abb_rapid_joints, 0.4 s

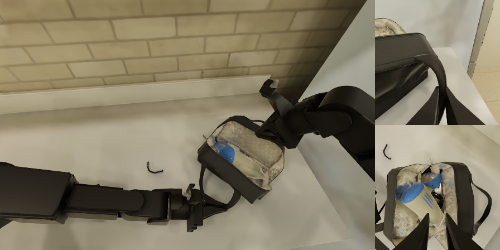R joints -127 59 108 -87 -112 16 74, 588 -298 221, 38 36 -85, 69 -72 1, 22. L joints 98 -12 -110 107 93 1 11, 443 -190 88, -3 -99 -16, -100 3 0, 8. Torso joints 140. Base. Camera 340 -92 569, 63 -4 -78, -6 -100 0
T_ROB_R: MoveAbsJ [-127.0,59.3,107.9,-86.9,-111.9,16.0,74.2], vmax, fine, tool0;
T_ROB_R: g_MoveTo 21.9;
T_ROB_L: MoveAbsJ [98.5,-12.3,-110.1,107.0,93.1,0.7,10.7], vmax, fine, tool0;
T_ROB_L: g_MoveTo 8.2;
Set_torso [140.0];
Set_base [0.0,0.0,0.0];

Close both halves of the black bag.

T_ROB_R: MoveAbsJ [-123.7,56.2,109.1,-74.9,-111.1,23.7,70.0], vmax, fine, tool0;
T_ROB_R: g_MoveTo 0.0;
T_ROB_L: g_MoveTo 0.0;
